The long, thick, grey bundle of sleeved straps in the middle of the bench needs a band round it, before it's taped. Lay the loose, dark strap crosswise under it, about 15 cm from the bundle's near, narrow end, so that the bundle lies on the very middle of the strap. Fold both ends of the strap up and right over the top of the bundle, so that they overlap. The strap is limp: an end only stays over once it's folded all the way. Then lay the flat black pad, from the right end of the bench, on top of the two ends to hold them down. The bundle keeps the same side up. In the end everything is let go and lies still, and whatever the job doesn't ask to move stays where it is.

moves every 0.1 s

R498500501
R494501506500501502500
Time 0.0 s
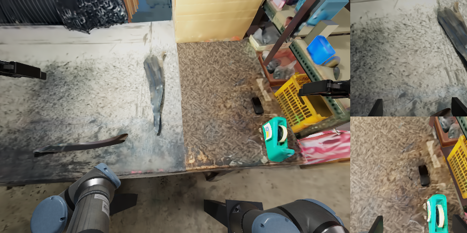C563 R599586313506588548599500488088 L391583330502586550600503491087

R486503513500502504500
R477505522499504507500
R465507531499505509500
R454510539499506512500
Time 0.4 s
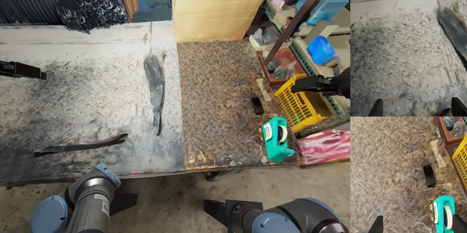C563 R594587317503588547599504485088 L391583330502586550600503491087

R442513545498508515500
R430517551497509517500
R418521554495511519500
R407526556494512521500
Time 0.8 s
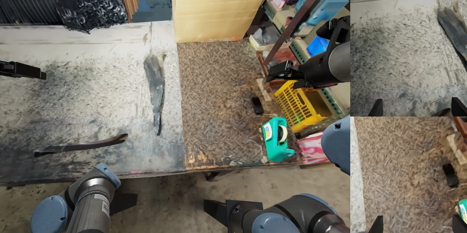C563 R579591329495589545596517478088 L391583330502586550600503491087

R396531556492514522500
R385536554490515523500
R409529540492511518500
R402533536490512518500
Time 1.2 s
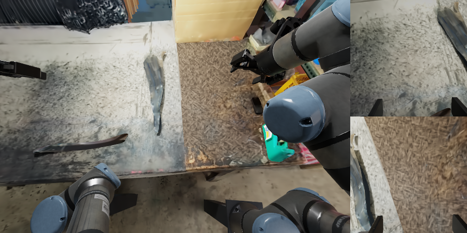C563 R554599342484590540588532466088 L391583330502586550600503491087

R394539532489513518500
R379547529486515520500
R401539521488512516500
R392544516486513516500
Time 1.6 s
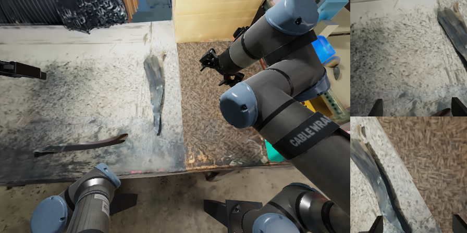C563 R529609349474590534579540453088 L391583330502586550600503491087

R385550509484513516500
R408541506487511512500
R396549500484512513500
R388555493482513513500
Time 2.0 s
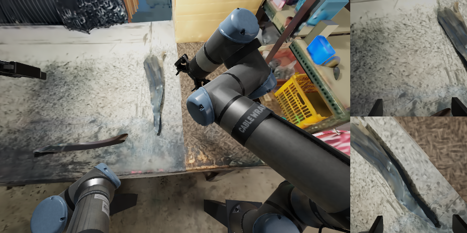C563 R505619351466591526568542441088 L391583330502586550600503491087

R410545492485511510500
R400553485483512511500
R395559477481513510500
R385568468478514510500
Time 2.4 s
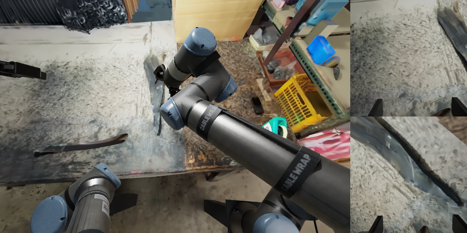C563 R480632348460590517558539428088 L391583330502586550600503491087

R408555472482511508500
R408559465481512507500
R410561459481512506500
R407566452479513505500
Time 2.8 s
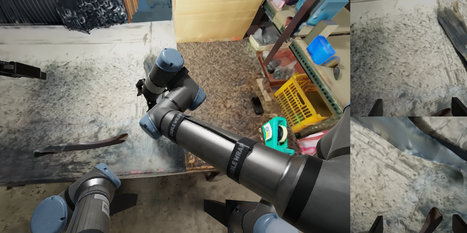C563 R457647340455589506547530417088 L391583330502586550600503491087

R407570445478513504500
R412570442478513503500
R421566441479512502500
R431561443481511501500
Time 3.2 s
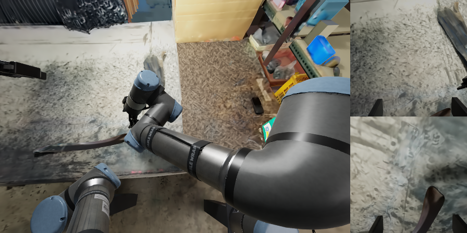C563 R436663327453588495537515408088 L391583330502586550600503491087

R442554448483509500500
R453546455486507500500
R464537463489506499500
R475527473492504499500
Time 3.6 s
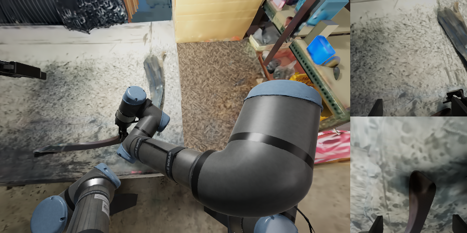C563 R424675316452587488531503405088 L391583330502586550600503491087

R484517482495503500500
R490510490497502500500
R495505495
R497502498
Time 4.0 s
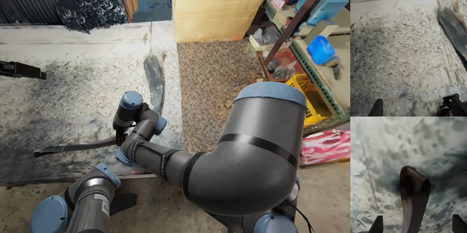C563 R421678313452587486529500404088 L391583330502586550600503491087

R498501499
hold
hold
hold
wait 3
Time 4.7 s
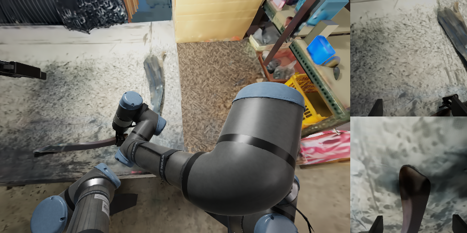C563 R420678313452587486529500404088 L391583330502586550600503491087

R501503500500500500476
R501506500500500500476
R501509500500500500476
R502511500
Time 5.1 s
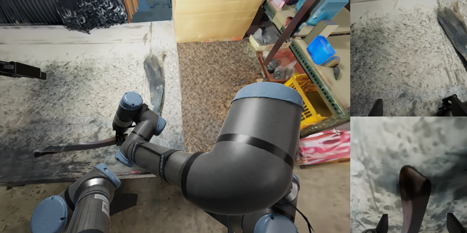C563 R420679313452586486529500404070 L391583330502586550600503491087

R502511500500500500487
R502510500
R502510500
R502509500
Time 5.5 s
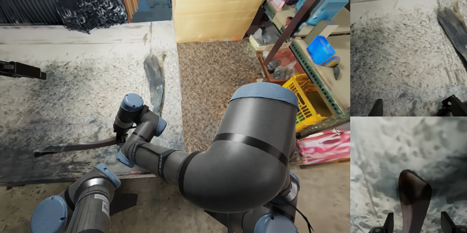C563 R420681313452586486529500404064 L391583330502586550600503491087

R502508500
R502507500
R502507500
R502506500
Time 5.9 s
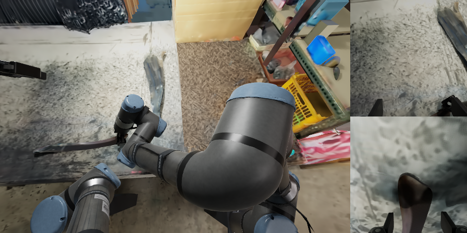C563 R420683313452586486529500404064 L391583330502586550600503491087

R502506500
R501506501
R501505501
R501505501
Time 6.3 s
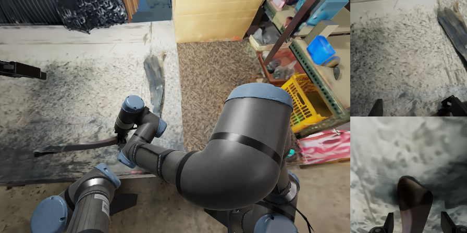C563 R420684313452586486529500404064 L391583330502586550600503491087

R502505501
R502505501
R502505501
R502505500
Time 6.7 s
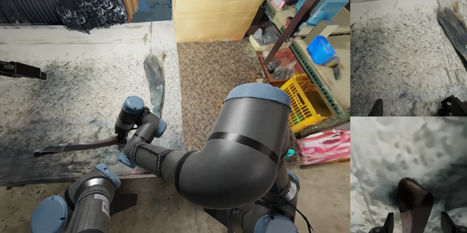C563 R420685313452586486529500404064 L391583330502586550600503491087

R502505500500501499500
R502504500
R502503500
R501502500
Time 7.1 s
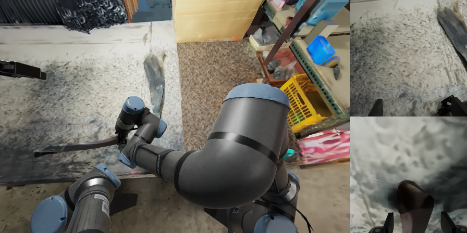C563 R421686313452587486528500404064 L391583330502586550600503491087

R501502500
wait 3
R500501500
R500502500
R500503500
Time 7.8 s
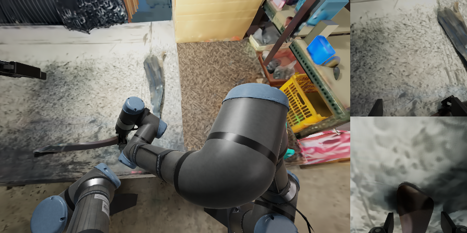C563 R421687313452587486528500404064 L391583330502586550600503491087

R500503500
R500503500
R500503500
R500503501
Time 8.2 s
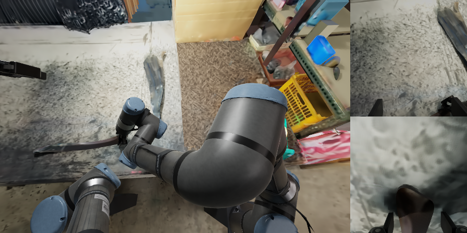C563 R421688313453587486528500404064 L391583330502586550600503491087

R500503501
R500503501
R500503501
R500503501
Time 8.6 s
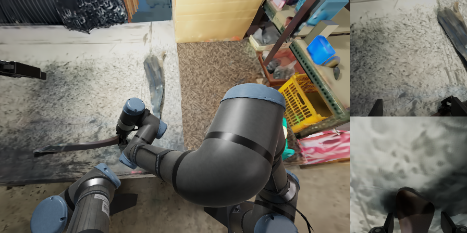C563 R421688313453587486528500404064 L391583330502586550600503491087

R500503501
R500503501
R500503501
R501503501
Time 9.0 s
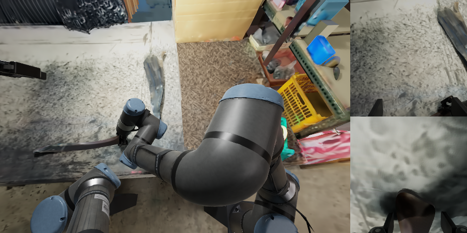C563 R421689313452587486528500404064 L391583330502586550600503491087

R500500500
hold
R500499500
R500498500
R500497500
R500496500
R500495501
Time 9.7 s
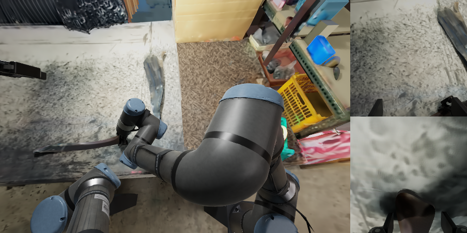C563 R421689313453587486528500404064 L391583330502586550600503491087

R499494501
R499494501
R498494501
R498495501500500501460
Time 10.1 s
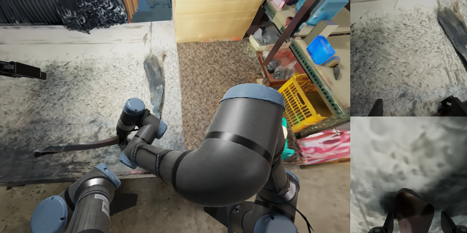C563 R421689313453587486528500404064 L391583330502586550600503491087

R498496501500500501460
R498497501500500501460
R498497501
R499498501500500500460
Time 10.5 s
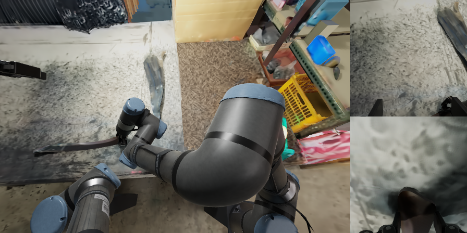C563 R421688313452587486528500404046 L391583330502586550600503491087

R499498501500500500460
R500499501500500500460
R501500500500500500460
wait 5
R500501500
R499502500
R498502500
R500500500
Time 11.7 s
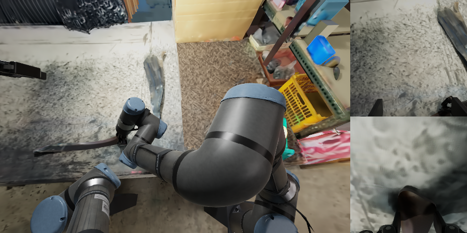C563 R421688313452587486528500404046 L391583330502586550600503491087

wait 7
R500498500 L504504499
R501497500 L508509499
R502496500 L512513498501499500500
R502496499 L515516498
R503496499 L517517498
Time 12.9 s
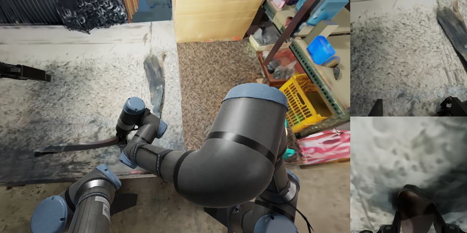C563 R421687313452587486528500404046 L393586330502586551600503492087

R503496499 L517518498502499500500
R503496499 L518518498
R503495499 L517518498
R508496498 L518518497
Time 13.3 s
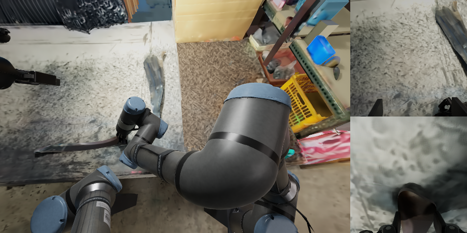C563 R422686312452587486528500404046 L397590329502585552600503492087

R512497496 L518518497502500500500
R516499495 L518518497
R519499494 L517518498502499500500
R520500494 L517518498
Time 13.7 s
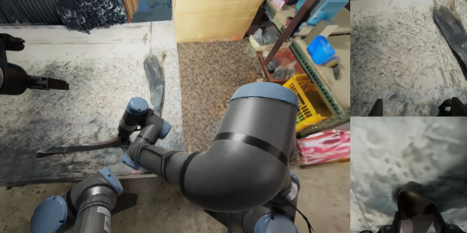C563 R425686311452587486528500404046 L401594329502585553600503492087

R521500493 L517518498
R521500493 L518518498502499499500
R521500493 L518518497
R521499493 L518518497
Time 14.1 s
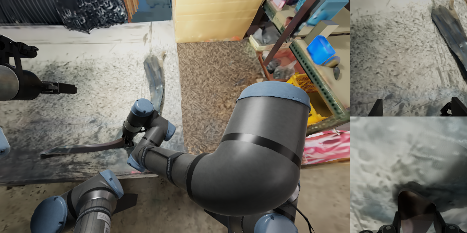C563 R430686310452587486528500404046 L405599328502584554600502493087

R521499493 L517518497
R521499493 L517518497502499500500
R521500493 L517518498
R521500493 L518518498
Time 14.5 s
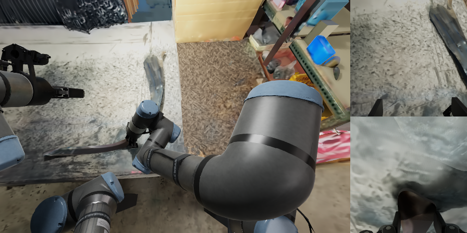C563 R435686308452587486528500404046 L409603328501583555600502494087

R521500494 L518518498
R521500494 L518518497502499500500
R521500494 L518518497
R522500494 L517518497
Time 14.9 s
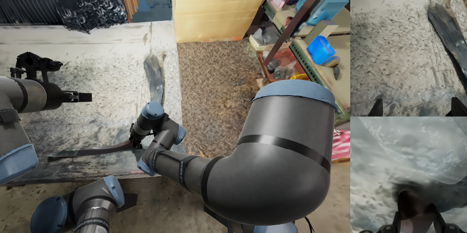C563 R441686306452587486528500404046 L414607327501583556600502495087

R522500494 L517518497
R522499495 L517519498502499500500
R522499495 L517519498
R522499496 L518519498
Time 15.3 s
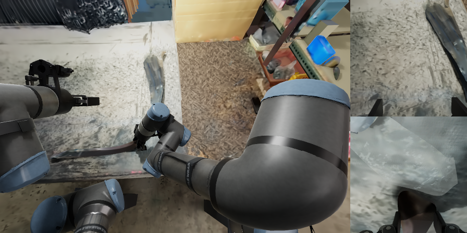C563 R446686305452587486528500404046 L418611327501582558600502495087

R522500496 L518519498
R522500496 L518519497501499499500
R522500496 L517519497
R522500497 L517519497502499499500
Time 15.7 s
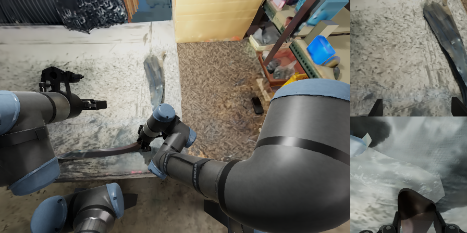C563 R451686304452587486528500404046 L422616326501581558600502496087

R522500498 L517519498
R522500499 L517519498
R522500499 L518518498
R522500499 L518518498502499500500
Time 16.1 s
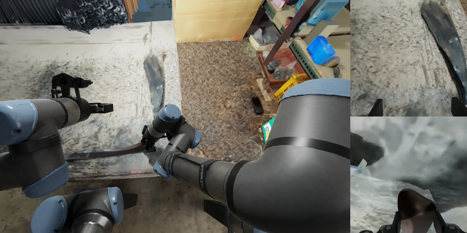C563 R457686303452587486528500404046 L426620325501580560600502497087

R522500499500501500490 L518519497
R522499499 L517519497
R522499500 L517519497
R522499500 L517519497501499500500
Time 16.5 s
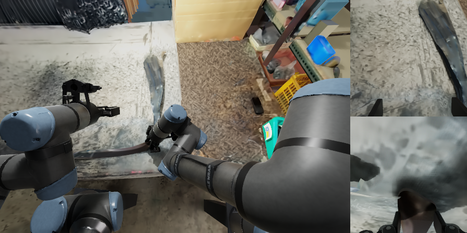C563 R462685303452587486528500404046 L430624325500580561600502497087

R522500501 L517519498
R522500502 L517519498502499500500
R522500502 L518519498
R523500503 L518519497
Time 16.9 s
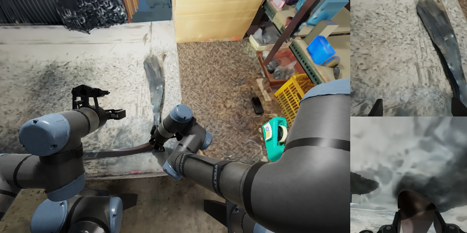C563 R467685303452587486527500404046 L434628324500579562600502498087

R523500503500501501490 L518519497
R523500503 L517519497501500500500
R522500503 L517519497502499500500
R522500503 L517518497
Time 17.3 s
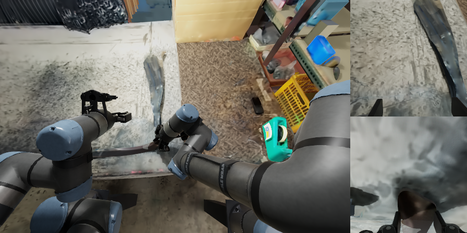C563 R473686304452587486527500404046 L438633324500578563600502499087

R522500503 L517518497
R522500503 L517518497
R522500504 L517519497501499500500
R522500504500501500490 L518519497
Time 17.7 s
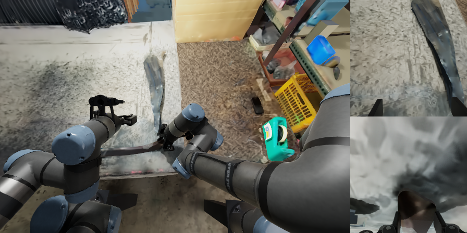C563 R478685305452586487526500404046 L442637323499577563600502499087

R522500504 L518519497502499499500
R522500504 L518519498
R522500504 L517519498
R522500504 L517519497
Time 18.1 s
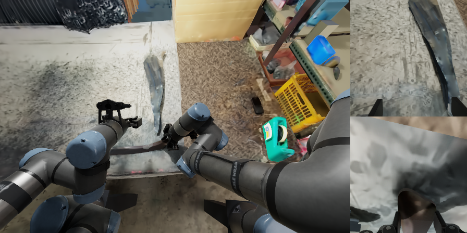C563 R483685306452587487526500403046 L446641323499576565600501500087

R522500504 L517518497502500500500
R522500504 L517518497
R522500504 L517518497
R522500505 L517519497502499500500
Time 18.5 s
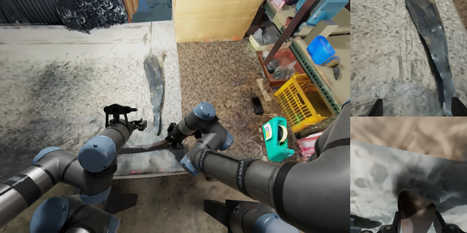C563 R489685307452587487526500403046 L451645322499575566600501500087

R522500505 L517519497
R522500505 L517519497
R522500505500501500490 L517519497
R522500505 L517519497501499500500
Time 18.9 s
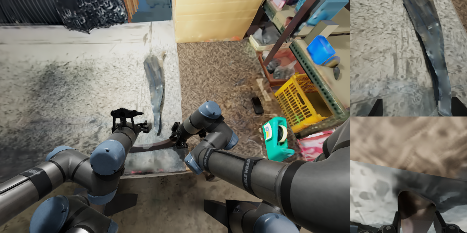C563 R494685308452587487526500403046 L455650322499575566600501501087

R522500505 L517518497
R522500505 L517518497502499500500
R522500506 L517518497
R522500506 L518518497
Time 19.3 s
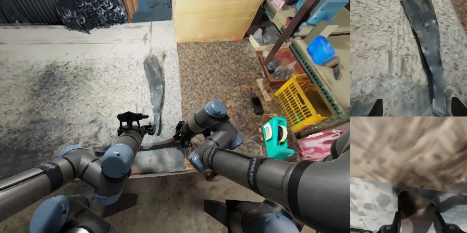C563 R499685309452587488525500403046 L459654321498574567600501502087

R522500506 L518519497
R522500506 L518519497502499500500
R521500506 L517518498
R516500504 L513513499
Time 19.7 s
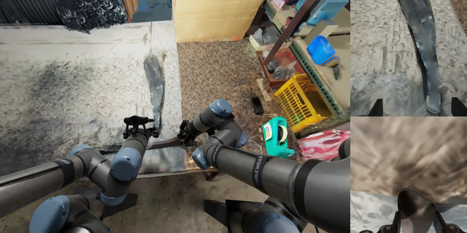C563 R504685310452587488525500403046 L463659320498573568600501502087

R515500504 L512512499
R514500504 L512511499
R515500504 L512511499
R514500504 L512511499501499500500
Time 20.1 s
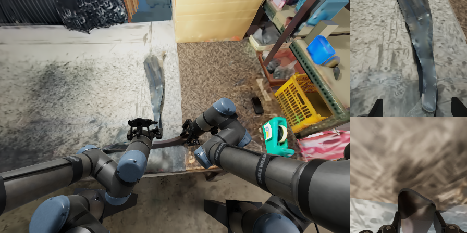C563 R508685311452587488525500403046 L466662320498573569600501503087

R514500504 L511511499
R512501504 L510510499
R511501503 L509509499
R510500503 L509508499501500499500
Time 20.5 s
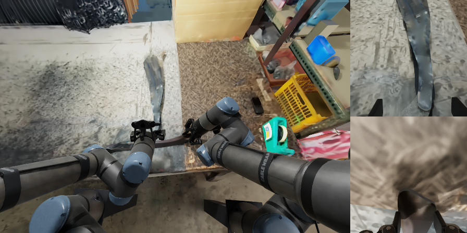C563 R511685312452587488525500403046 L468664319497572569600501503087

R509500503 L508507499
R508500503 L507507499
R508500502 L507506499
R507500502 L506505500
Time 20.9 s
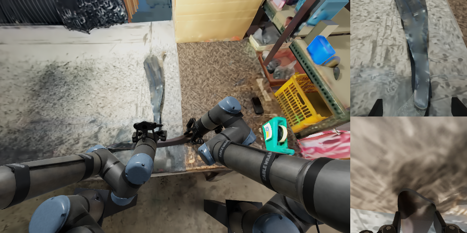C563 R513685313452587487525500403046 L470666319498572569600500503087

R506500502 L505505500
R505500502 L505504500501500500500
R505500502 L504504500
R504500502 L504503500
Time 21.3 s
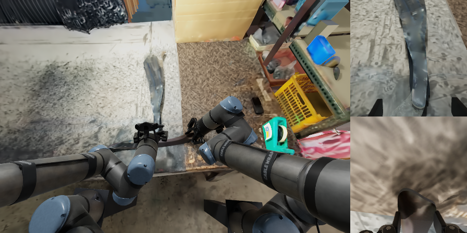C563 R515685313452587487525500403046 L471667319498572570600500503087

R504500502 L504503500
R503500502 L504503500
R503499502 L504503500
R503499502 L504503500
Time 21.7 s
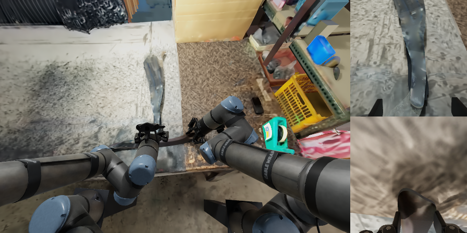C563 R516686313452587487525500403046 L471668319498571570600500503087

R503499502 L503503500
R503499502 L503503500
R503500502 L503503500
R503500502 L503503499
